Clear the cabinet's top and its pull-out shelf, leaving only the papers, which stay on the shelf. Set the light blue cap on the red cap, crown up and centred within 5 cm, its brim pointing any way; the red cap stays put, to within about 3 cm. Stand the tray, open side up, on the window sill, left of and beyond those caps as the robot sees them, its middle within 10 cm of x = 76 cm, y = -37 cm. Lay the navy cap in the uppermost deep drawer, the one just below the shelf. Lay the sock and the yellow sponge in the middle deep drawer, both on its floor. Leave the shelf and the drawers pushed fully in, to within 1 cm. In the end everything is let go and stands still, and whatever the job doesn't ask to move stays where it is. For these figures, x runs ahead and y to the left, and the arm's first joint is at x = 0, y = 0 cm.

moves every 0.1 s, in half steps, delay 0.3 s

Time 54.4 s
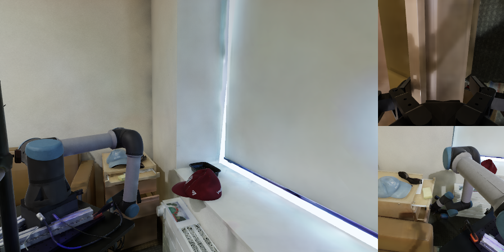C508 R388701575471581552538559429085

R531494444483506490500
R534492439481504489500
R538492432477504487500
R539492426476504486500
R541490422474502485500
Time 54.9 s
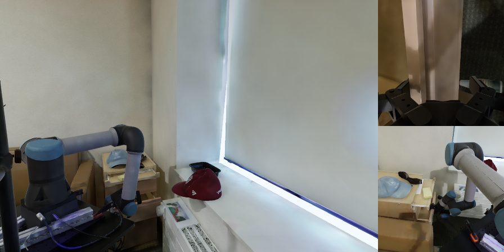C508 R394700563479589542539547420085

R540488421473502487500
R539488419473500487500
R539488419473500487500
R539488419473500487500
R537488422472500489500
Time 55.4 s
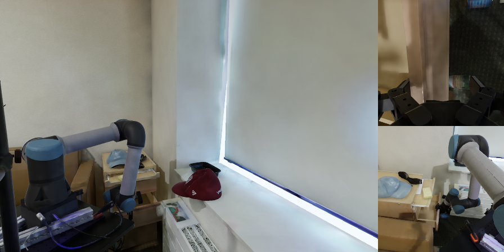C508 R402698546489597523541526413085

R528490438477500492500
R522492453485498494500
R511494476493500496500
R507496488
R504496497
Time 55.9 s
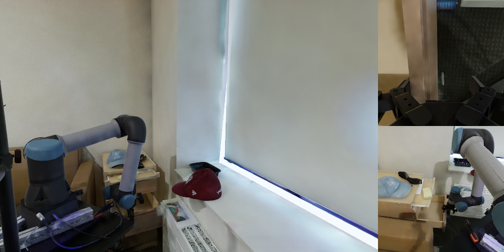C508 R409697531497600505543506410085

R503496499
R503498499
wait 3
R500480504
R497462510
R495428513
R495408513500498500500
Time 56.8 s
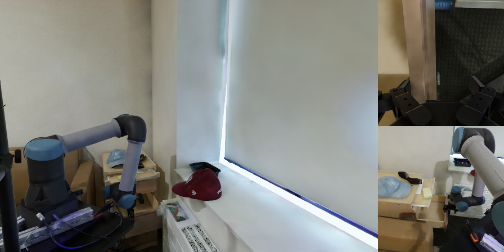C508 R410696530497600504543505410085

R495380520498490499500
R495370529498484499500
R493358537498478499500
R492356539498476499500
R493352542497474498500
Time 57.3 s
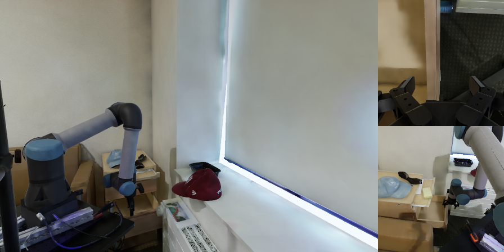C508 R409674534498600503547504412085

R492352543497474496500
R484362557497476496500
R475370573498478499500
R460396599498484499500
R452414615498488499500
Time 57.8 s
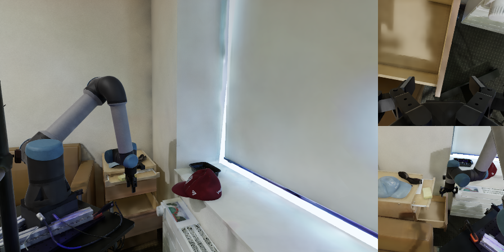C508 R408644542499600501562501421085

R443450622501492498500
R443468617
R449488600
R455494585
R468500558
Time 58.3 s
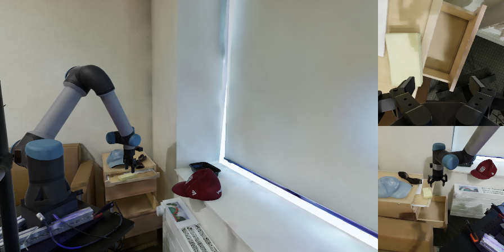C508 R398623567500600500570500428085

R476500544
R487502520
R491504509
R494506499
R495504502
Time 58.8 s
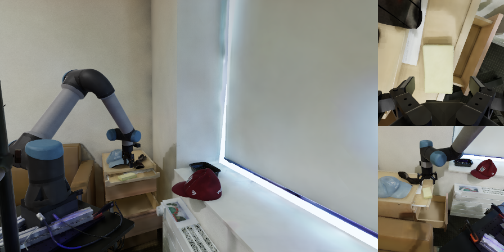C508 R392621581500600500570500428085

R495504502
R495504502
R496504500
hold
hold
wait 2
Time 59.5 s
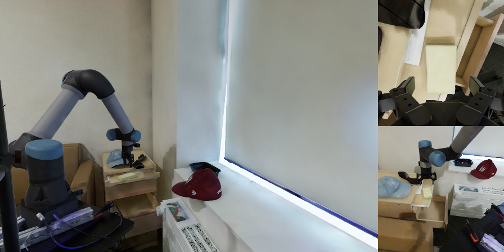C508 R391622581500600500570500428085

R498524499
R497546501
R497564498
R497564498
R498558499
R498550499
R500540500
R500536500
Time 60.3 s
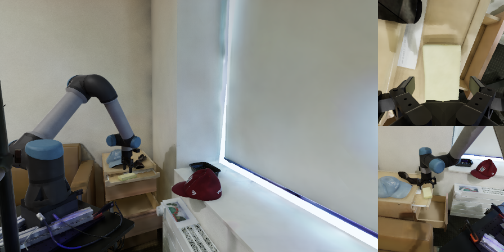C508 R390634580500600500570500428085

R501522503
R501510503
hold
hold
hold
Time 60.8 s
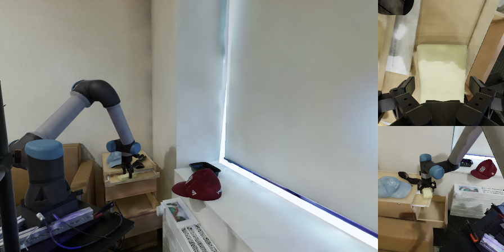C508 R390641580500600500570500428085

R502498501500500500460
R500498500499500502460
R500500500499500502460
R502500501500500500460
R503498499500500500460
R503500499500500500460
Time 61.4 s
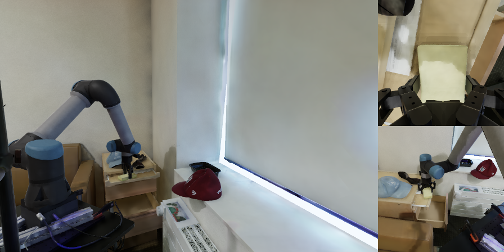C508 R390641580499600499570500429054

R501500498500500500460
hold
hold
hold
hold
